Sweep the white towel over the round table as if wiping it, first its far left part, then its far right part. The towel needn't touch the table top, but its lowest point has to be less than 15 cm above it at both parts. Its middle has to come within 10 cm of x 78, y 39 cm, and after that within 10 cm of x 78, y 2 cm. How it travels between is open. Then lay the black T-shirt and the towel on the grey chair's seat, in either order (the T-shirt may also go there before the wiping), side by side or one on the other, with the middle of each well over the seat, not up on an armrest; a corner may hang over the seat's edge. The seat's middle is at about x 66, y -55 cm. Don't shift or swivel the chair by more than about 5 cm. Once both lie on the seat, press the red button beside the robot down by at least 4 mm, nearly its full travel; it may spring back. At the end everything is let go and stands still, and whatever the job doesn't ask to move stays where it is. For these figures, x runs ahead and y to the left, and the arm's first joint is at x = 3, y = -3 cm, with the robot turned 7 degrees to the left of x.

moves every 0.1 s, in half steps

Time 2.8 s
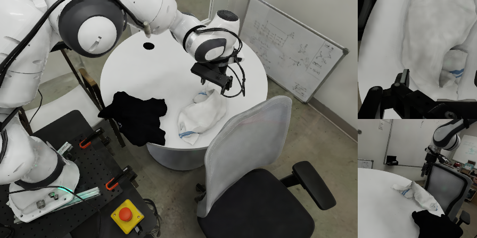C557 R536689412499600498418500558084e450563358

R522494511
R518494509
R515496508
R512498505
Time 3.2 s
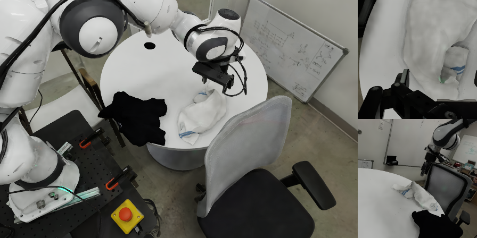C557 R538689413500600499418501557084e451564358

R508500502
R504502503
hold
hold
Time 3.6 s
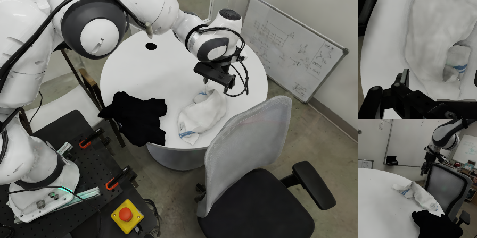C557 R539689413500600499418501557084e451565358

R497500504
hold
hold
hold
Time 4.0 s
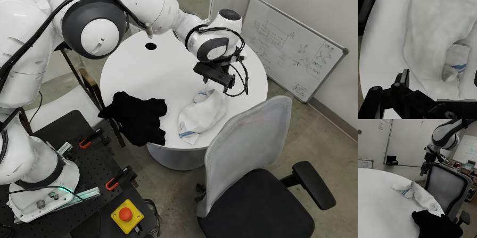C557 R539689413500600500418500557084e451565358

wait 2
R499520498500502500500
R497542499
R497578499500504500500
R497606499500506500500
R500614500500508500500
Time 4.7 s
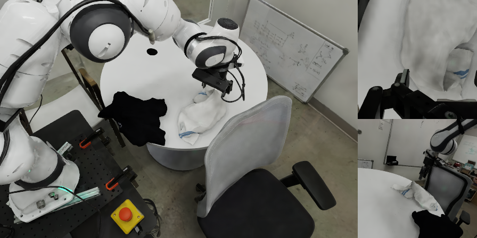C557 R537699413499600500418499558084e453569360

R503610501502508499500
R506590503501508497500
R507572505501506497500
R508558507
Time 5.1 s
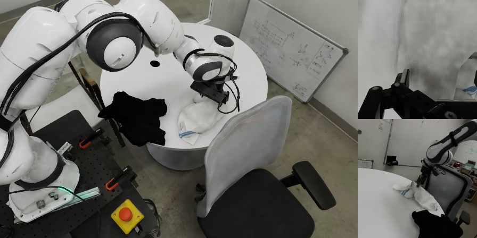C557 R537713412499600500419499559084e457578362

R508552507
R508548507
R508548507
R507534505
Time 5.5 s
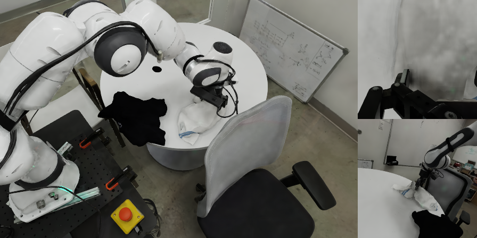C557 R537720412499600500419499559084e458582363

R506520506
R506508506
R505502504
R503500505
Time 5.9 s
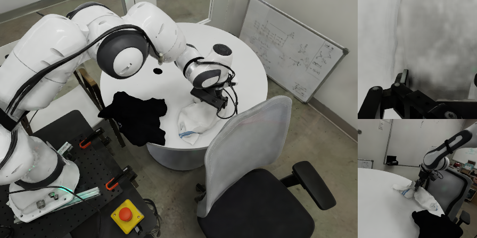C557 R538721413499600500419499559084e459584363

R502500504
R502502504
hold
hold
